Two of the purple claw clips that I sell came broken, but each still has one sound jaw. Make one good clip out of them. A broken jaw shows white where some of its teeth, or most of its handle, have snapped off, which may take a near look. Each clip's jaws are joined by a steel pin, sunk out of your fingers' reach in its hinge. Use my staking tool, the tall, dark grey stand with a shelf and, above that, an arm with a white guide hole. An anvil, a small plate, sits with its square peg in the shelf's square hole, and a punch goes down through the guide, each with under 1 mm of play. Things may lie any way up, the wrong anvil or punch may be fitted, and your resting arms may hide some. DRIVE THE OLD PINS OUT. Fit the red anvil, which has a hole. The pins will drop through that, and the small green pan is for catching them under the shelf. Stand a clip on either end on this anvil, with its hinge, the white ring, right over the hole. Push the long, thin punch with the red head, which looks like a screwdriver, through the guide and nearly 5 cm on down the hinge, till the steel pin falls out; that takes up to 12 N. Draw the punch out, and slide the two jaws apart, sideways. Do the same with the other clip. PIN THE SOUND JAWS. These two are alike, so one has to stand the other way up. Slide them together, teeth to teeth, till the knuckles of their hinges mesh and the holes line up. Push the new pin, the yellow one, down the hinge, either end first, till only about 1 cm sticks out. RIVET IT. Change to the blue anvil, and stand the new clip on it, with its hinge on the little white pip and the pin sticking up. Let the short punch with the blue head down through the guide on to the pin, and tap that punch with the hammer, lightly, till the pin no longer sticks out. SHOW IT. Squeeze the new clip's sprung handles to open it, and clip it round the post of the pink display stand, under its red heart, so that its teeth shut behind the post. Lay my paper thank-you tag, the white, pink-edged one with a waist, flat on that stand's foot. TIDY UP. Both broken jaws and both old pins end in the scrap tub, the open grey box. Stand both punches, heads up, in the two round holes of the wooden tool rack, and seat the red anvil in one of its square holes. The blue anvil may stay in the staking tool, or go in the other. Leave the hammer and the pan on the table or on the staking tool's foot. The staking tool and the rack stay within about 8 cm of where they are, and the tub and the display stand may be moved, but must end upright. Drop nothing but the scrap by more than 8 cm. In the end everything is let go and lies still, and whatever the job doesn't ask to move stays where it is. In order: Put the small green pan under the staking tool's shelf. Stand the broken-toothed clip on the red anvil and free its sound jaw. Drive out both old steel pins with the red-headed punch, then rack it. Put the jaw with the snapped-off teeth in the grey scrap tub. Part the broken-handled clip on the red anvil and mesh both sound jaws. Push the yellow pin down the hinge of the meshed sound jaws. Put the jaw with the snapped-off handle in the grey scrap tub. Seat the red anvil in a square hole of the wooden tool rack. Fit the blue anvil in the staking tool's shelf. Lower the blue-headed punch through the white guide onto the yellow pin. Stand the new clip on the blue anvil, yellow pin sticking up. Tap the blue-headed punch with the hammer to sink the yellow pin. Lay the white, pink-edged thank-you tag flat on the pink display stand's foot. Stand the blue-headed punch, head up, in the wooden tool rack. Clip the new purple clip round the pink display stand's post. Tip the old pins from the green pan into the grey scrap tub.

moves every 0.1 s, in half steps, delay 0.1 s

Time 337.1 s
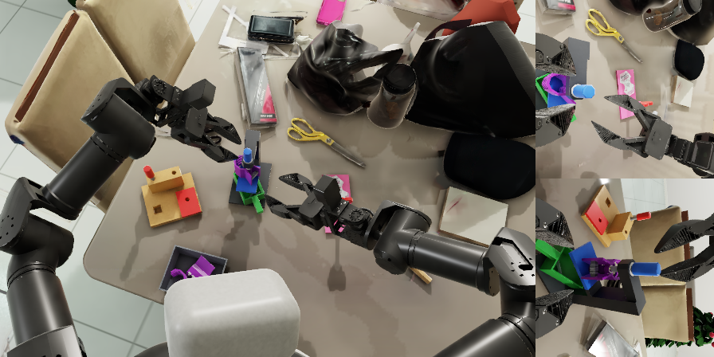C565 R506760366429543557562500578055e606684282 L490739378566575490486499401035e402702314

L529510493504502518500
L519504496
L506504501500500500464
L502500502500500500464
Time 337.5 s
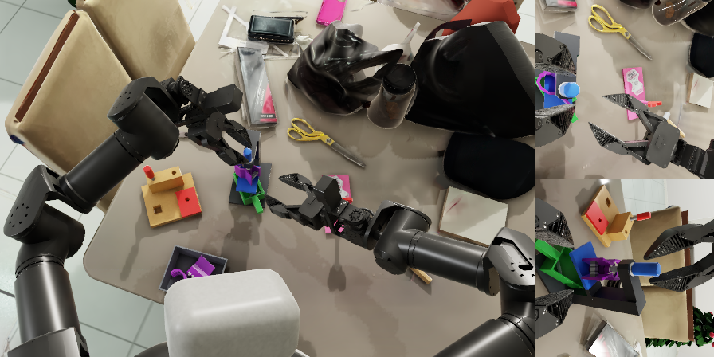C565 R506760366429543557562500578055e606684282 L494740377560580491485500401030e406699316

L500500500500500500475
L502500500500500500482
L502500500500500500482
L502500500500500500482
L502498500
L502496500
L502482500
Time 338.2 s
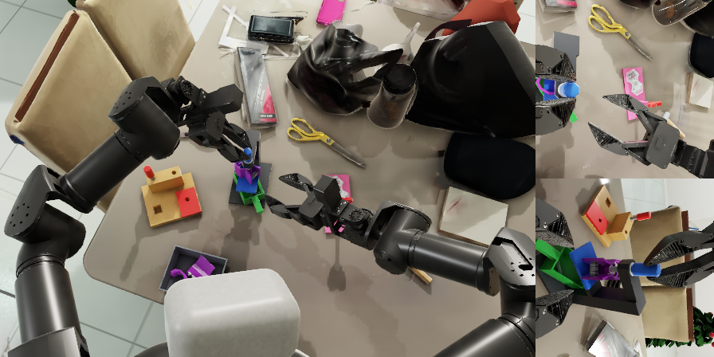C565 R506760366429543557562500578055e606684282 L494740377560580491486500401018e406699316

L502470502
L502464502
L502466500
L502464500
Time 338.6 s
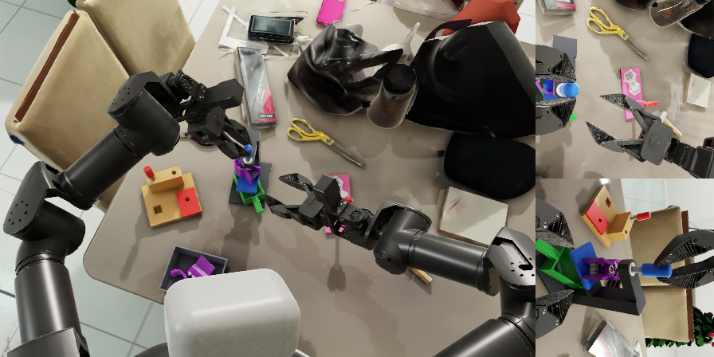C565 R506760366429543557562500578055e606684282 L494735377560580491486499401018e407696317

L502464500
L500434500
L498404500
L501428504
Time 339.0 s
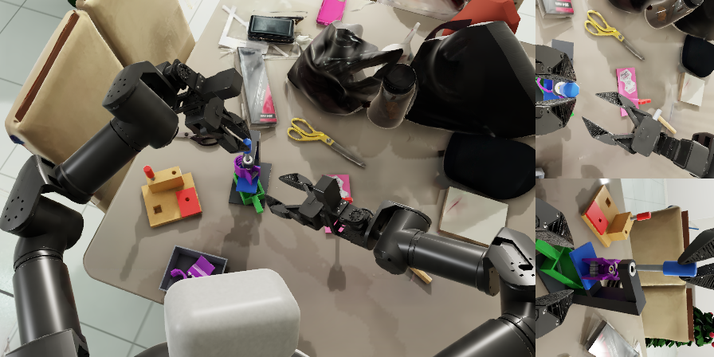C565 R506760366429543557562500578055e606684282 L494726377559580490485499401018e407692318

L501474504
hold
hold
hold
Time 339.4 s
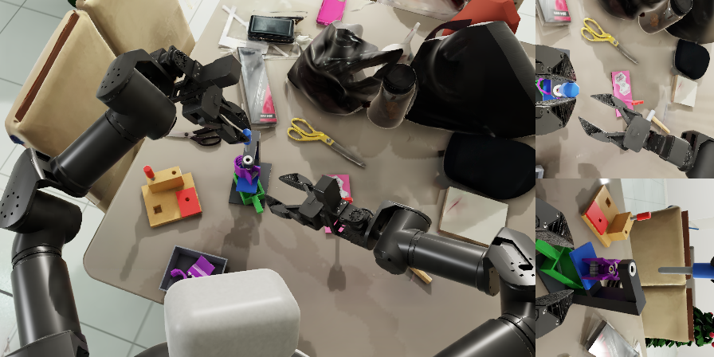C565 R506760366429543557562500578055e606684282 L494719377560580491485500401018e406690318

hold
L488510503500496498490e491508496
L458534514499488494490e465530483
L414564526496474493490e437552465
L375588529494464493490e413564444
L347600523497460497490e403562428
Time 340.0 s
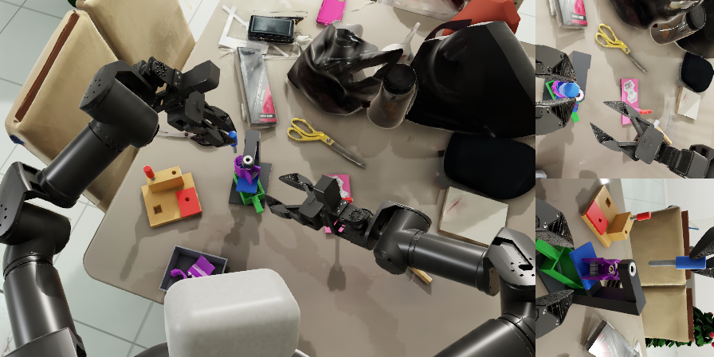C565 R506760366429543557562500578055e606684282 L483728381564577498498499400018e399695314

L334600511498458502490e403552416
L342588499499462506490e413536417
L369566491502472508490e433520429
L416538491501482506490e459508454
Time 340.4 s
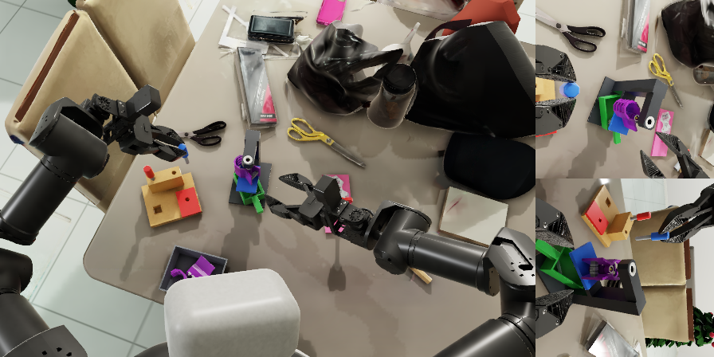C565 R506760366429543557562500578055e606684282 L451747383560578515525499403018e382704300

L466514495501492504490e483502481
L494500499
hold
hold
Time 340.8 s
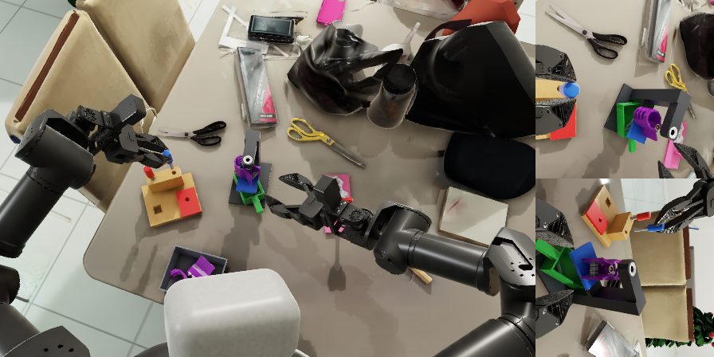C565 R506760366429543557562500578055e606684282 L444751382558580518531500405018e377706294

hold
L498518500
L498536498502500498490
L499536496
L497524497
L500516500
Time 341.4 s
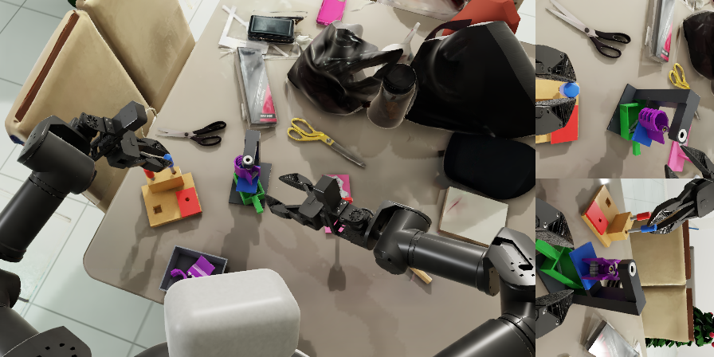C565 R506760366429543557562500578055e606684282 L444756382558579519531501405018e377708293

L500518498
L502522498
L500526498
L500526498
